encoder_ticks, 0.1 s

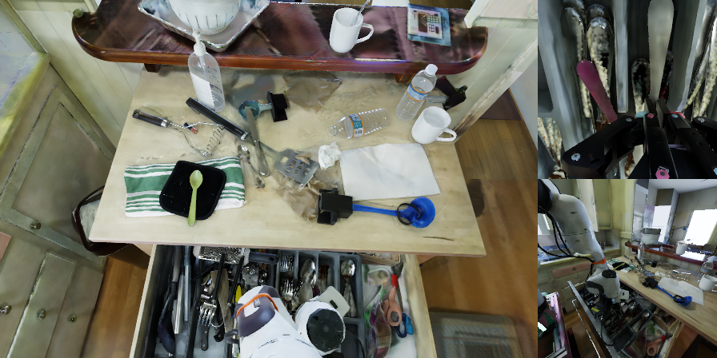R joints -34 22 7 -150 26 179 -53, 376 -219 -143, 12 -1 -99, 2 100 0, 8. Camera 309 -111 802, 46 3 -89, 9 -100 1
1657,2304,2130,339,2343,4083,1444,8

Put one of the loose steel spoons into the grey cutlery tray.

1650,2317,2135,358,2345,4081,1432,0
